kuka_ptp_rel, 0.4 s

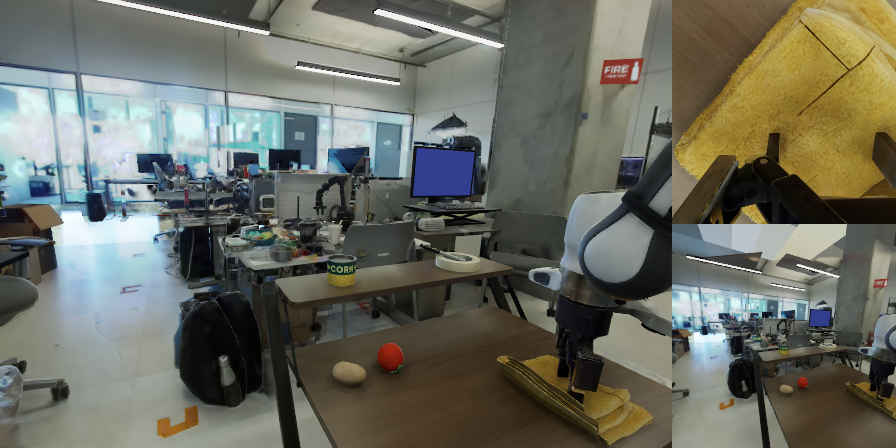R joints -8 46 2 -115 -5 161 -46, 575 -61 19, 0 0 -100, -69 72 0, 69. Camera 270 535 395, 90 -40 -18, -40 -92 3

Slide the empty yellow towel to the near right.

PTP_REL {A1 -6.25, A2 0.75, A3 0.79, A4 2.00, A5 -0.30, A6 -0.93, A7 -5.65}
GRIP(68.1)
